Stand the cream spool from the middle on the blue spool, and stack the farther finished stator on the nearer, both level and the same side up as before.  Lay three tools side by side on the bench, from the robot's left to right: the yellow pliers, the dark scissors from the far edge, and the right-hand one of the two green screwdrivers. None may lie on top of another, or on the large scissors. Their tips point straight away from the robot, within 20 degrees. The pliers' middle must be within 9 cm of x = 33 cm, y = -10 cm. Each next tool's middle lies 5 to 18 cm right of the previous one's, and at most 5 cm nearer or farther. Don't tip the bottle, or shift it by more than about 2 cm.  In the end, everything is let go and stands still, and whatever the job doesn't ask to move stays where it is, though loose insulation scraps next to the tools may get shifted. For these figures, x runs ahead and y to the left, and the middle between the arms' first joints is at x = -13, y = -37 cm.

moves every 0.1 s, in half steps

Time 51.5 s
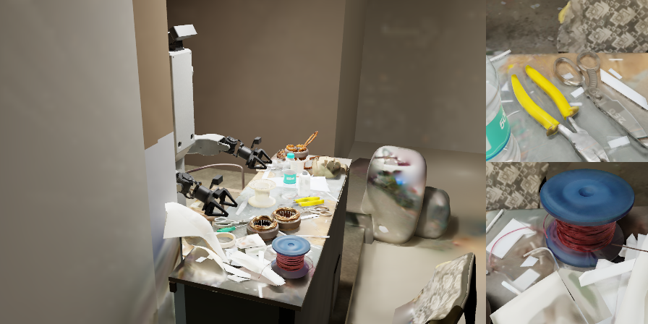C520 R490688627587537467464502407089e343675688 L531686744587535467465498406089e380675793

L490500501504510511500
L482496504506518523500
L480492505511524526500
L486488514514524522500
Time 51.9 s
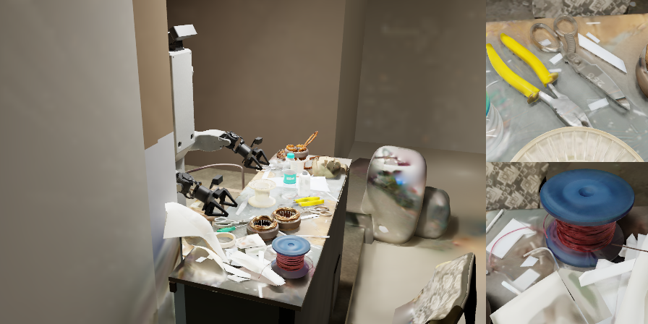C520 R490688627587537467464502407089e343675688 L526688743575551458454495411089e383674801

L486490507516526520500
L486488507517526517500
L486488507521526516495
L488488508520528514495
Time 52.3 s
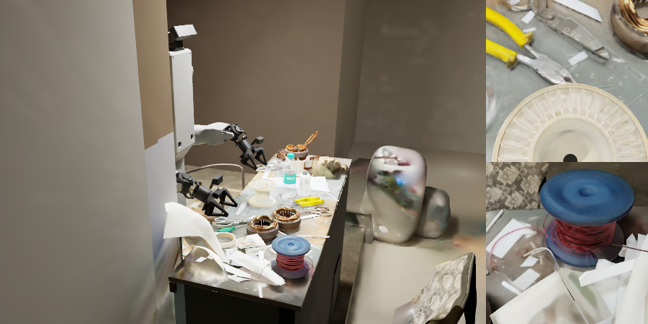C520 R490688627587537467464502407089e343675688 L522688745558566453439497421086e393673816

L490488508521530512490e623432677
L488490508521530512493e660392715
L483496510526536514489e686358729
L471498508532546518493e714328731
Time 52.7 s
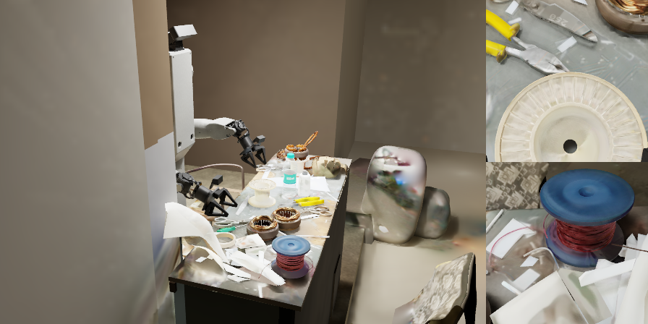C520 R490688627587537467464502407089e343675688 L521687745550571450431498427073e406667833

L472498516537552521490e743298730
L469498520542560521494e765270720
L464500525547566524500e779250704
L462502531551570524500e787234686
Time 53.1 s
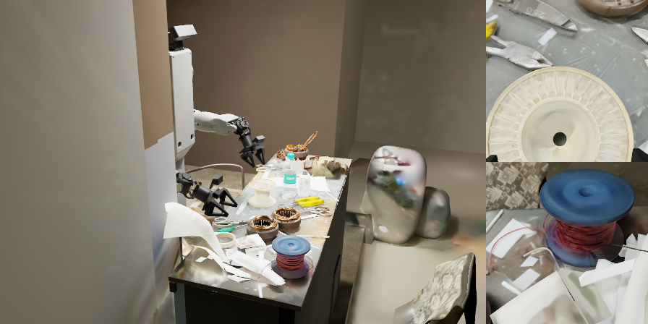C520 R490688627587537467464502407089e343675688 L519686743541575448422499437065e420657847

L467504537548562521500e767242664
L467504546550568522500e766234645
L466504554555572523500e760234622
L467504563557576522500e748242600
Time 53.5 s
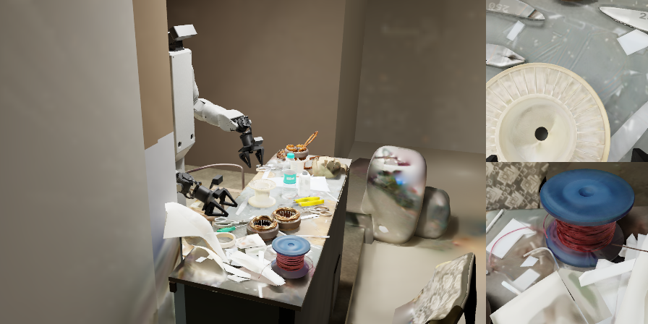C520 R490688627587537467464502407089e343675688 L515686739529580448412500452065e436646856

L472502570559580522500e731256581
L481500577554566519500e694282567
L491500582548554515500e657306554
L499498585543542512500e624332545
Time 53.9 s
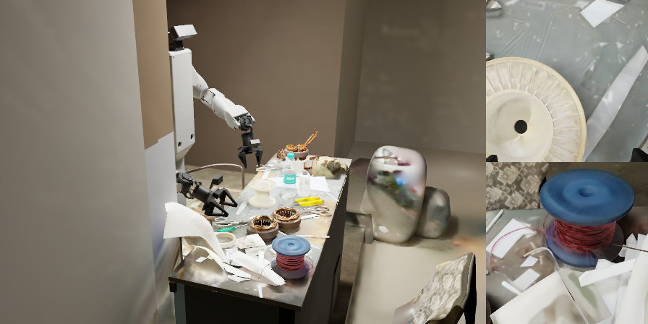C520 R490688627587537467464502407089e343675688 L511686739514586451404499471065e453633862

L506496581535530509500e594358537
L513494572527520505500e566388530
L518492555520512501500e542420521
L522488532511504496500e520456510
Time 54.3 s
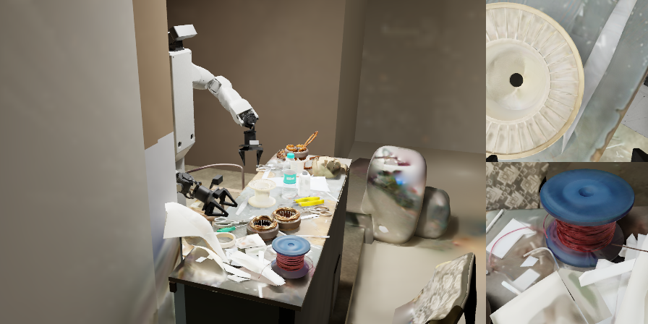C520 R490688627587537467464502407089e343675688 L510687748505593462402498482065e463618866

L517490511504500494500
L504496499
hold
hold
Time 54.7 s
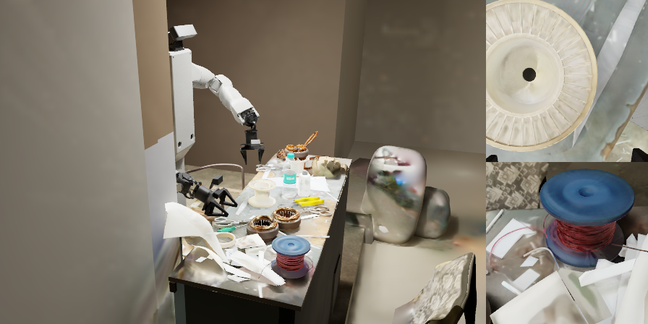C520 R490688627587537467464502407089e343675688 L512686749506593463402499482065e463617866

hold
hold
hold
hold
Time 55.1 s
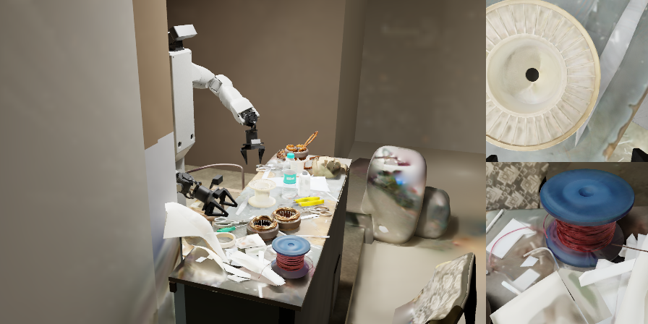C520 R490688627587537467464502407089e343675688 L512686749507593463402500482065e463617866

L495530491489500500500
L490558483480500497500
L482568485480500499500
L481574481488500502500
